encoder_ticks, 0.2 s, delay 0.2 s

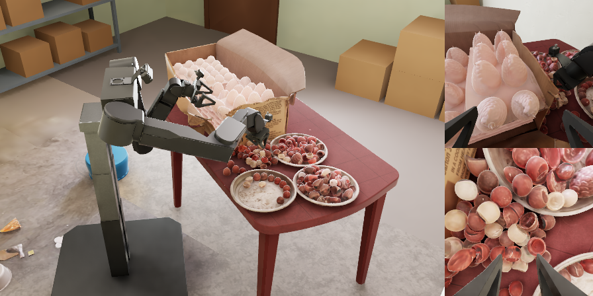R joints -70 -1 86 -60 -68 -24 68, 555 89 94, 28 12 -95, 61 -79 8, 39. L joints 6 -8 6 142 9 2 -80, 360 240 264, 93 1 -37, 0 -100 -1, 99. Camera 172 -1542 1217, 11 82 -56, 99 -13 0
1257,2042,3024,1360,1278,1773,2825,39,2113,1959,2114,3667,2152,2072,1137,99

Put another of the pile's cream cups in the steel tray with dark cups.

1260,2025,3019,1405,1273,1793,2806,39,2113,1959,2114,3667,2152,2072,1137,99
